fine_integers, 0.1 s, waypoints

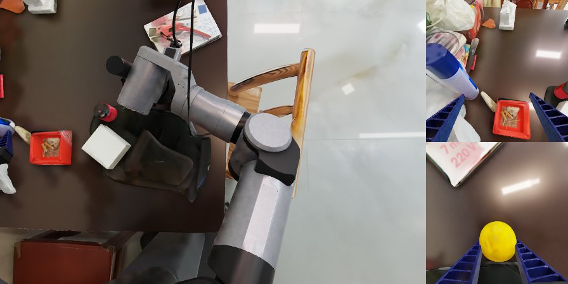R 439 -234 32, 22 -13 -97, -53 -85 0, 48. L 436 218 199, 80 -13 -59, -17 -99 -1, 103. Camera 187 -287 816, 9 0 -100, -33 -95 -3
43890,-23420,3219,29334,-8361,3827,4777,43631,21836,19856,27341,-2456,13890,10340

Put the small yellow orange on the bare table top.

44300,-23683,1961,29305,-8432,3753,7564,43631,21836,19856,27341,-2456,13890,10340
